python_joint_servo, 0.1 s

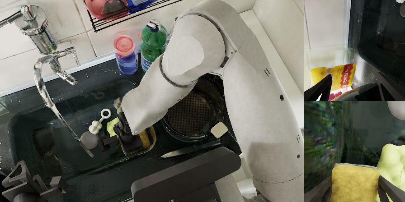R joints 54 -188 -31 117 -111 -11 9, 353 77 57, -11 20 -97, 99 6 -10, 65. L joints 16 144 -49 -158 38 13 -28, 327 348 302, 84 -5 -54, -54 -10 -84, 67. Camera 135 63 1125, 30 -12 -95, -36 -93 0
right.servo_j([0.947, -3.286, -0.539, 2.034, -1.929, -0.199, 0.150])
right.gripper.move(0.065)
left.servo_j([0.271, 2.510, -0.856, -2.756, 0.657, 0.232, -0.492])
left.gripper.move(0.067)

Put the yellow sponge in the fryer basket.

right.servo_j([0.818, -3.208, -0.587, 2.078, -1.921, -0.252, 0.215])
right.gripper.move(0.060)
left.gripper.move(0.068)
